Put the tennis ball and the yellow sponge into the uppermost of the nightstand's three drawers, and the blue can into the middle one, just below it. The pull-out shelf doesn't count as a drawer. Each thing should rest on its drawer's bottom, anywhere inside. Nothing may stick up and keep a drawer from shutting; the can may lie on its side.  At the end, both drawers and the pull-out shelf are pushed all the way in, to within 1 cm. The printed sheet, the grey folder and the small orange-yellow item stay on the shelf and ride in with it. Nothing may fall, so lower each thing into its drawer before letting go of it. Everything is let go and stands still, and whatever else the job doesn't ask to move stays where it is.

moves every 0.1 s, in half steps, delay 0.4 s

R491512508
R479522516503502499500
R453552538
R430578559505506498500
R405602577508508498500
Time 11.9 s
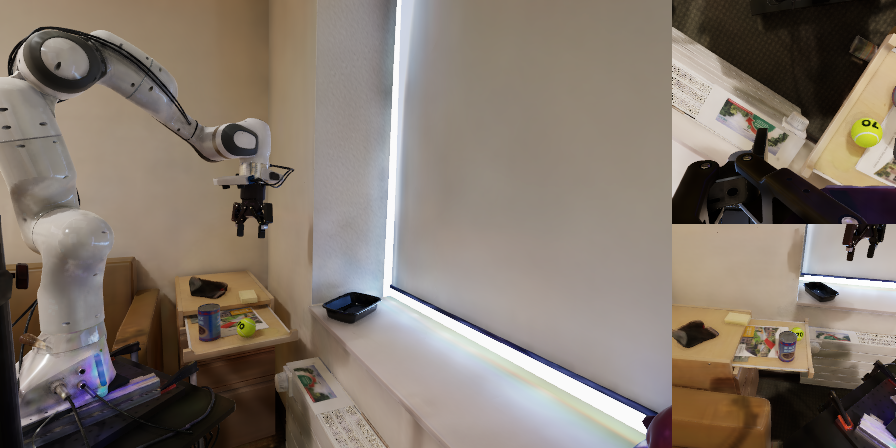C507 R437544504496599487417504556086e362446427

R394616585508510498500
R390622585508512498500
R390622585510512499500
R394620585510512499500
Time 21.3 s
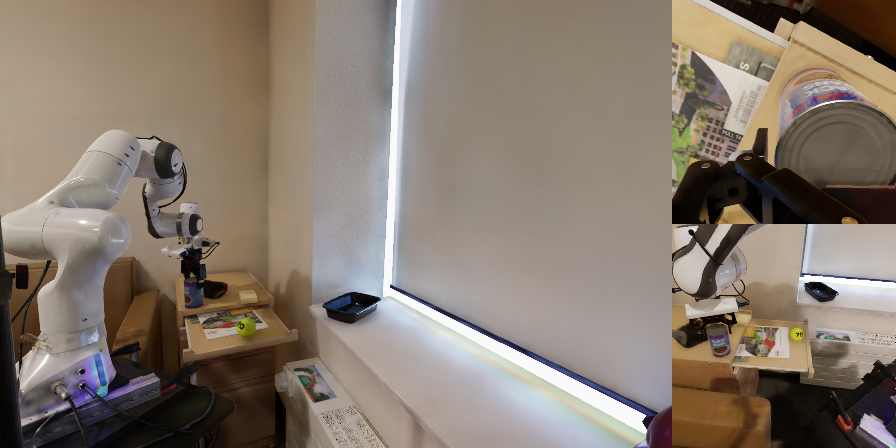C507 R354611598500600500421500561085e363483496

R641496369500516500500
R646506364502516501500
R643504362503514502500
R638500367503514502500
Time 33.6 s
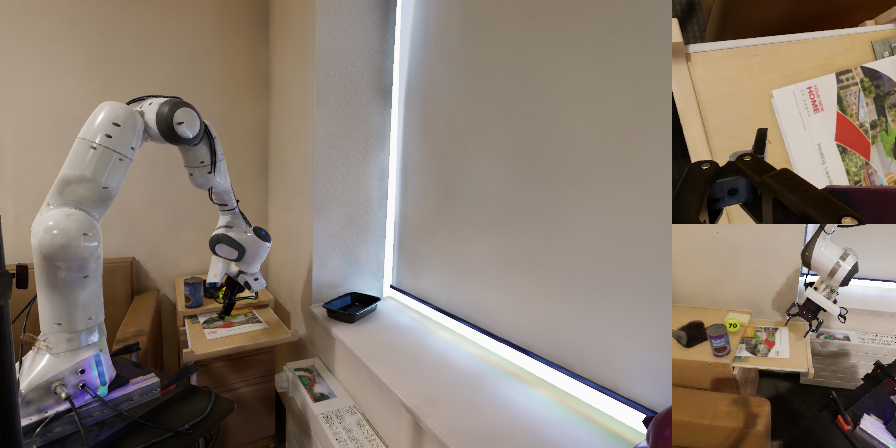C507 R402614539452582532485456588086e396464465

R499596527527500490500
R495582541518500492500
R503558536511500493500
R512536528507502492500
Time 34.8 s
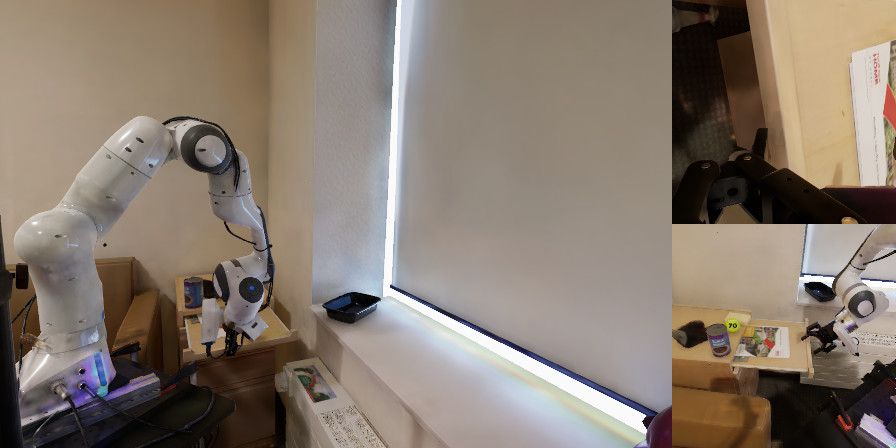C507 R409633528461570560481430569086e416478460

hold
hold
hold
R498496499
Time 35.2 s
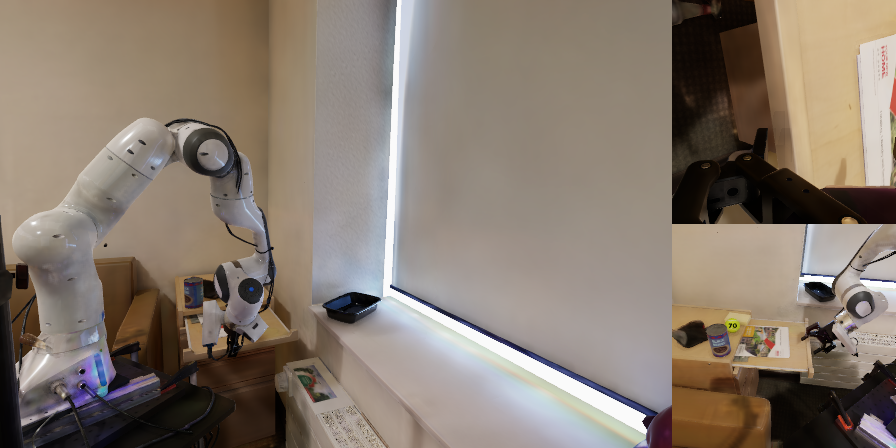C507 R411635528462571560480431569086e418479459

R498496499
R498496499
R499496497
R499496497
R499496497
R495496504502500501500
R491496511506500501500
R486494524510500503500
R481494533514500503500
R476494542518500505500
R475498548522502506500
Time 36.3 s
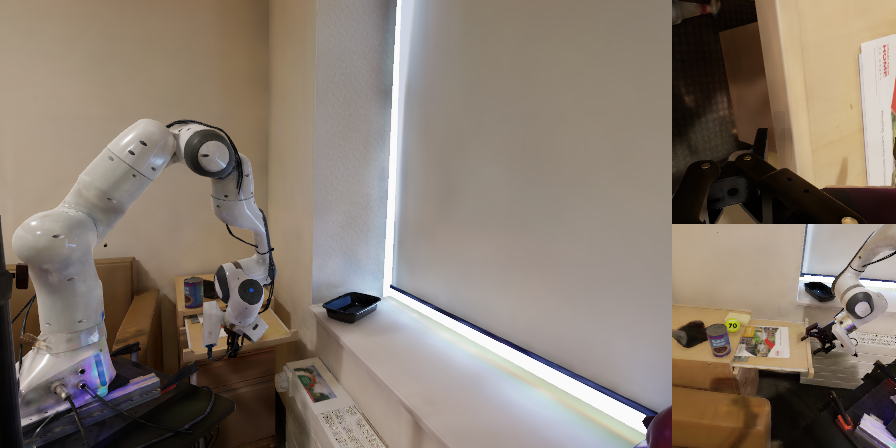C507 R411635529462570560481431569086e418480459

R462496575532502509500
R448494599542504510500
R436492625550504513500
R428492639556504515500
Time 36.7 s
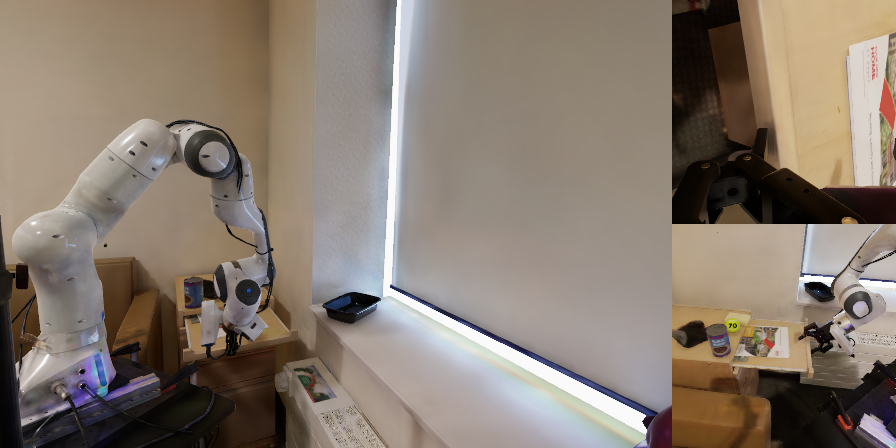C507 R409634532463568563480428566086e418480460

R427494645559502517500
R427496645562500521500
R431498642563498522500
R433502642564496525500
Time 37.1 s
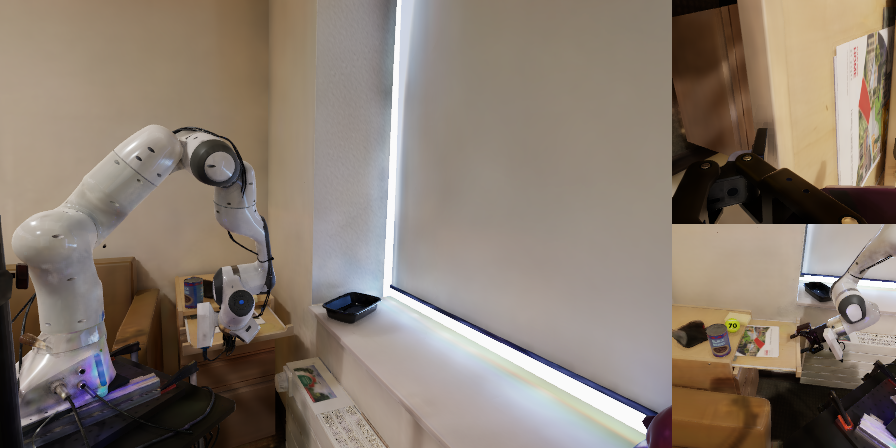C507 R403632543462555574483417553086e422486461

R434506637562494524500
R433508634561490526500
R441510616553490521500
R449512598543490517500
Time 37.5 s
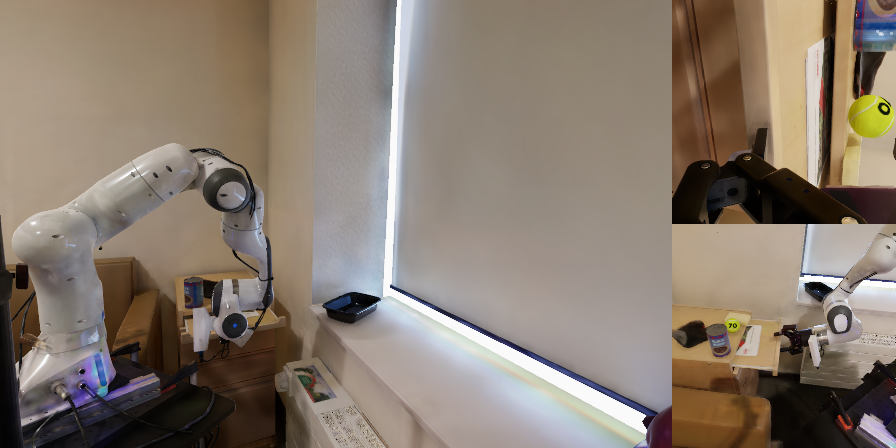C507 R393629562459529586491404528086e427500465

R459514576530492512500
R465512561518492508500
R473510544513494505500
R477504533510492503500
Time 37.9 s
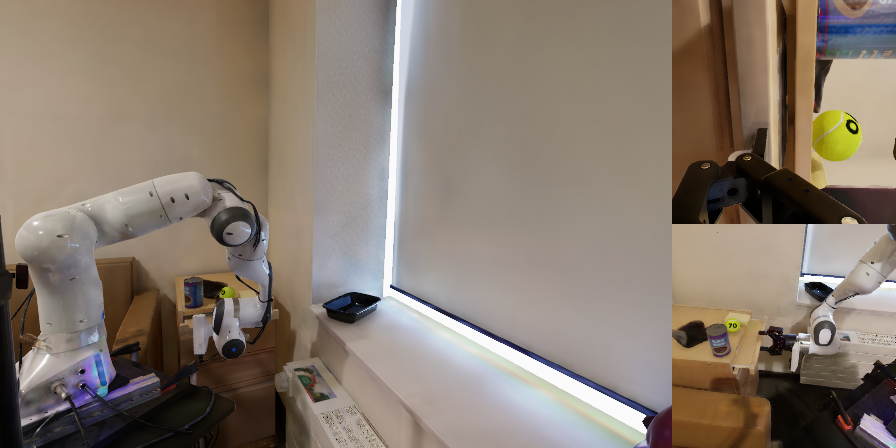C507 R384628579455501590501400501086e429520470

R480502523507492504500
R480502519505492503500
R479502516504492505500e482512524
R478502515504494505500e481510526
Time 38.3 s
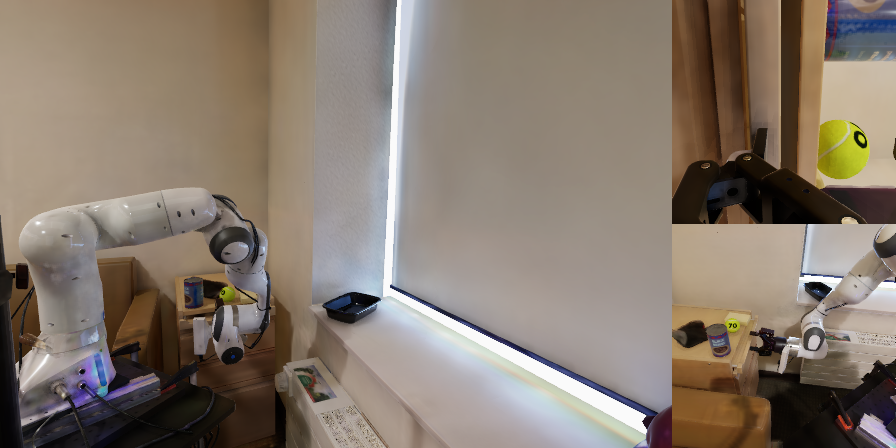C507 R381630588455492589503400493086e427530474

R478502515504494505500
R480502514503494506500
R483504509502494505500
R485504505502494505500
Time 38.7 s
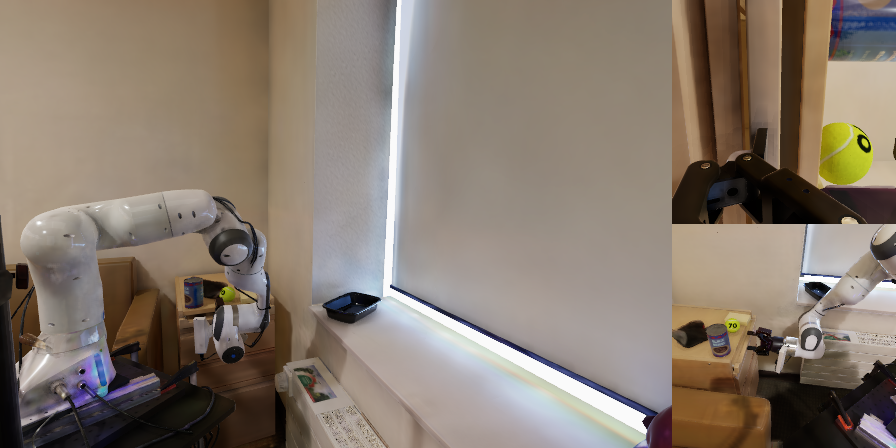C507 R380630591455492589503400492086e426531476

R486504504502496505500
R486504504502496505500
R486504504502496505500
R486504504502496505500
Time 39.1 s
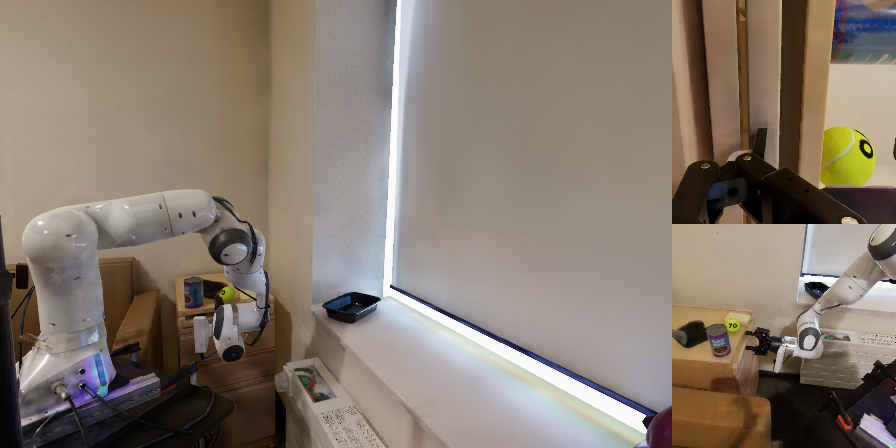C507 R379630592454491589502400492086e425531477

R486504504502496505500
R485502505
R487502506
R485502505
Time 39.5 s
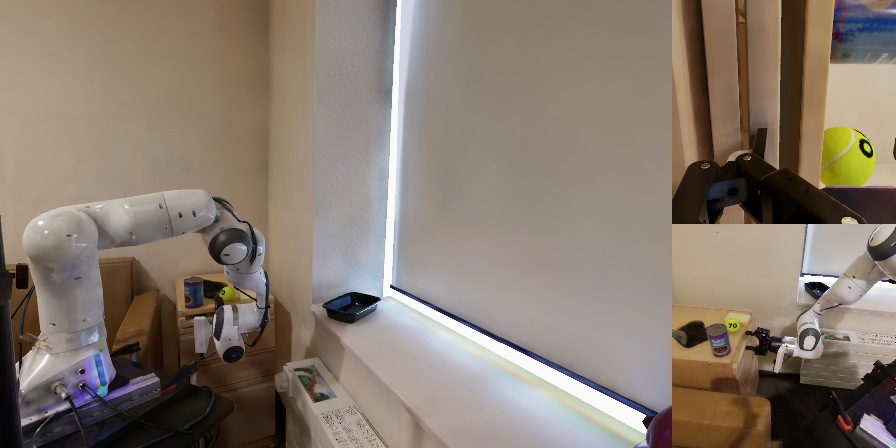C507 R379630592454491588503400491086e425532478

R485502505
R485502505
R487500506
R487500506
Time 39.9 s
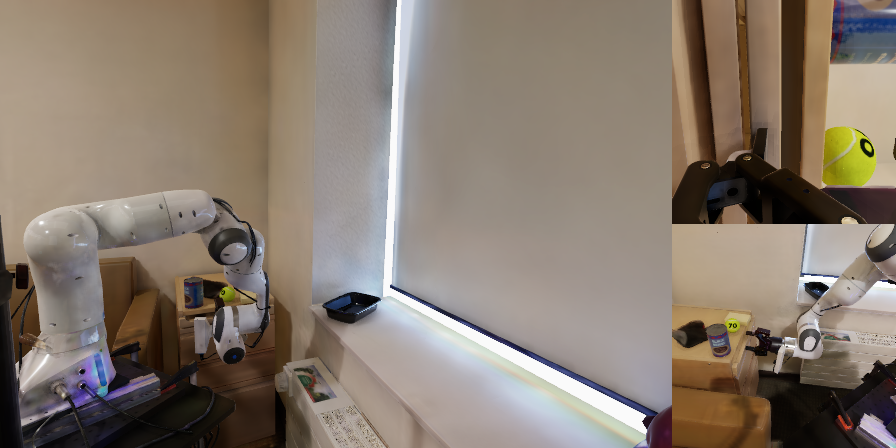C507 R379630592454490588505401491086e424532478

R487500506
R487500506
R496502491
R503506474
R510530462
R516552452
R515562465
R510564483
R502544504e482538515
R496526516e476524523
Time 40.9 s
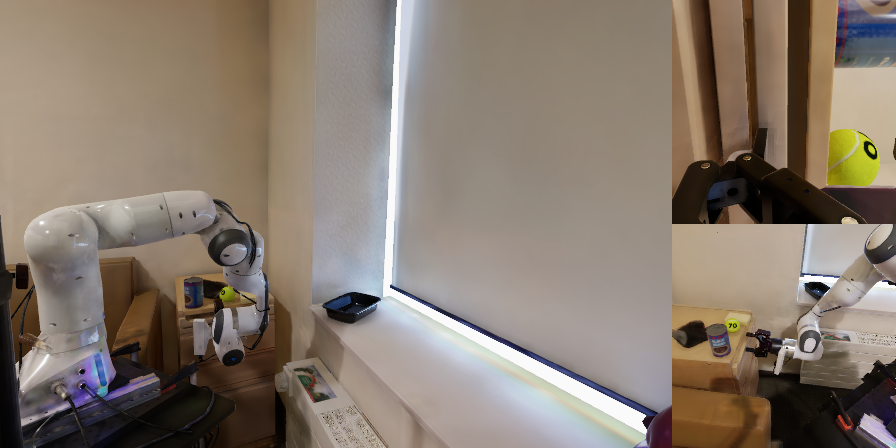C507 R378632590453490588506401491086e424534478

R499512513
R507504508
R519502499
R526502491
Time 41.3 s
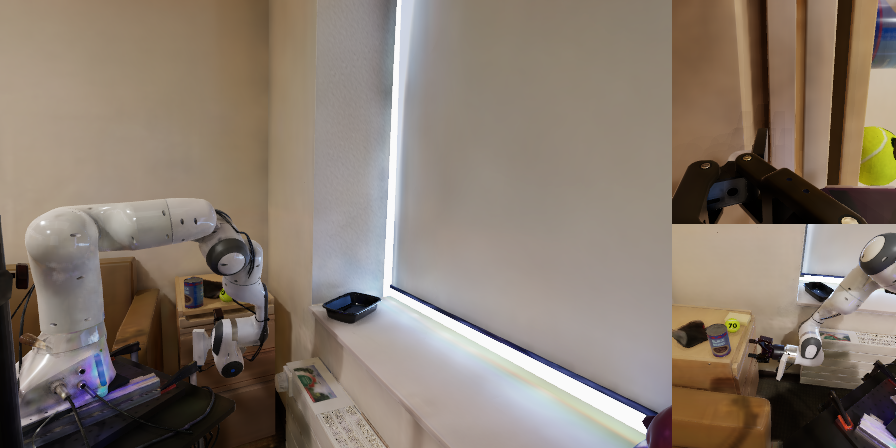C507 R378640589454489588506401491086e422540479

R528502486
R527502485
R521500487
R517496491
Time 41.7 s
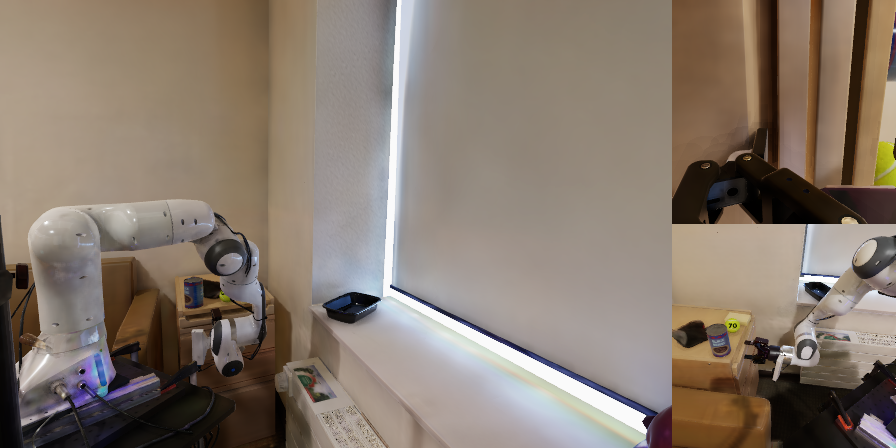C507 R375641592451489587506401490086e419541483

R507494495
R500494496
R495494497
R492494498
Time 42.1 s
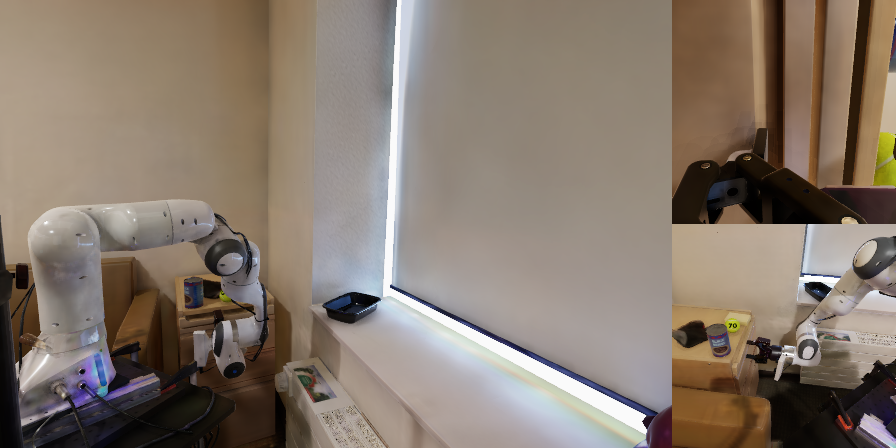C507 R378642590452489587505401491086e420541482

R494494499
R497494501
R500496500
hold
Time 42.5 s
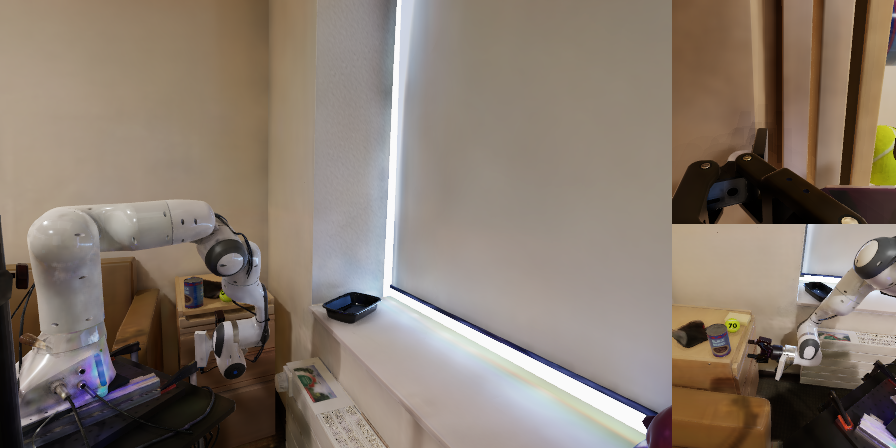C507 R379642590453489588506401491086e420541481

hold
hold
hold
hold
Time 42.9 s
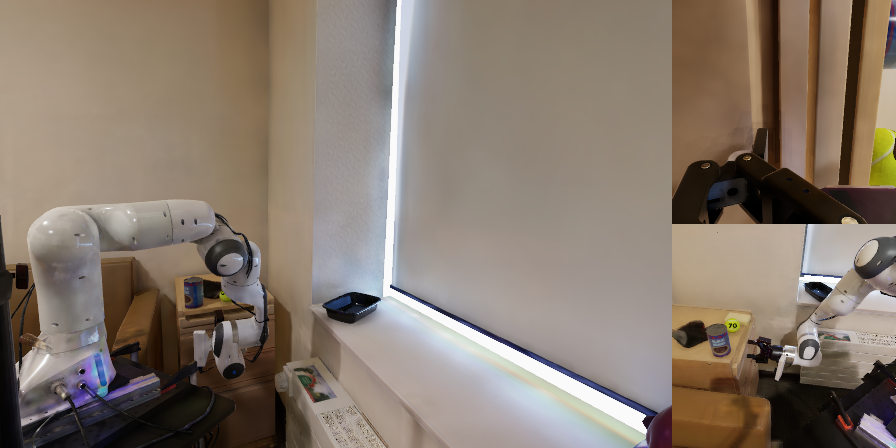C507 R378641590453489588506401490086e420541481

hold
hold
hold
R495502509
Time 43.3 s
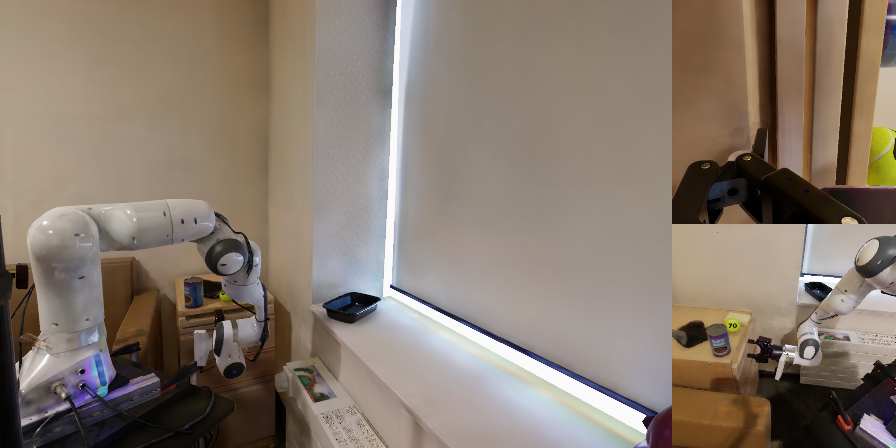C507 R379641590453489588506401490086e421541481

R492500518
R488498525
R487496532
R490498526e479494525
R494504522e480496523
R496506516
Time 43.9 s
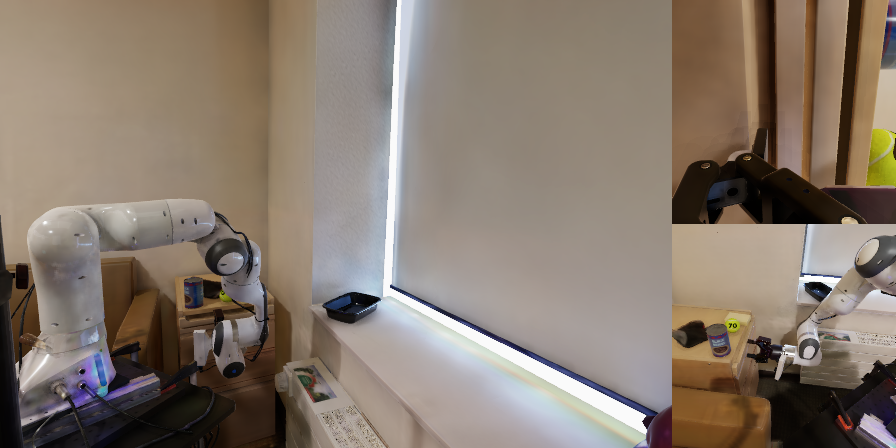C507 R378640590453489588506401490086e420540481

R499506511
R501498510
R501486510
R500486509
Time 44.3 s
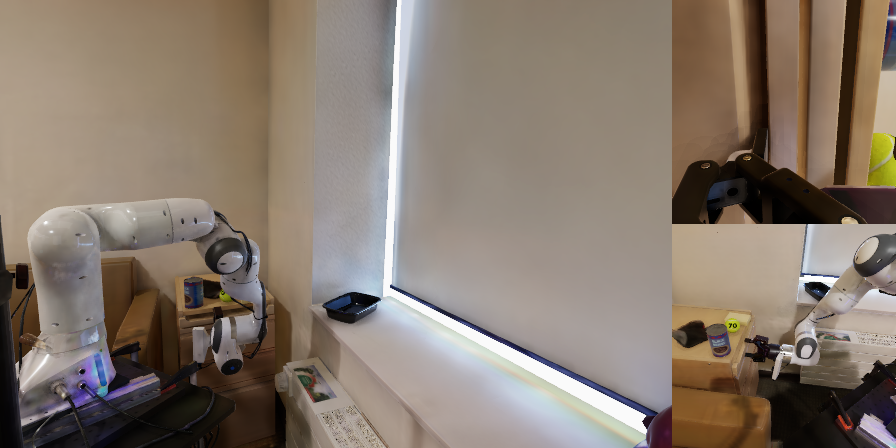C507 R377639593454489588506401491086e420540482

R498486508
R498486508
R499486506
R499486506
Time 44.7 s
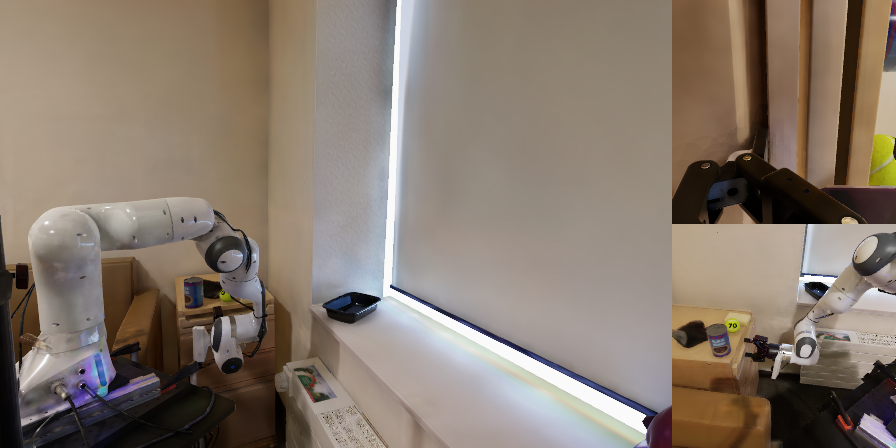C507 R377639593453489588505401491086e419539483

R499486506
R499486506
R499486506
R499488506
R499488506
R501488507
